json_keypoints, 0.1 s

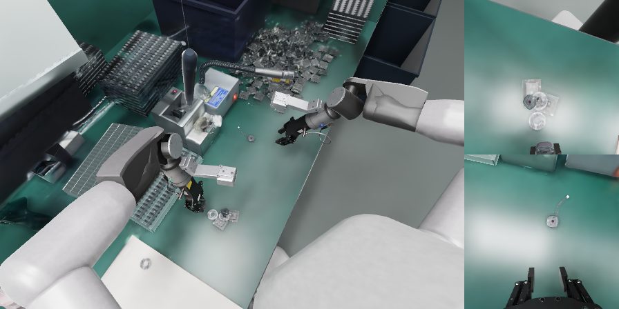R 433 -329 98, 39 31 -86, 62 -78 0, 34. L 390 15 83, -31 -9 -95, -68 72 15, 25. Camera 123 88 879, 39 -27 -88, -57 -82 0
{"right": {"points": [385.4, -366.3, 201.5, 416.0, -307.7, 97.8, 449.4, -349.9, 97.8]}, "left": {"points": [427.9, 26.5, 196.5, 375.4, 31.2, 86.4, 405.5, -1.0, 79.7]}}

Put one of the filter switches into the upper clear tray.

{"right": {"points": [385.5, -366.2, 201.3, 415.8, -307.2, 97.6, 449.7, -350.0, 97.6]}, "left": {"points": [439.6, 50.6, 208.4, 400.0, 54.2, 94.0, 421.3, 28.3, 90.7]}}
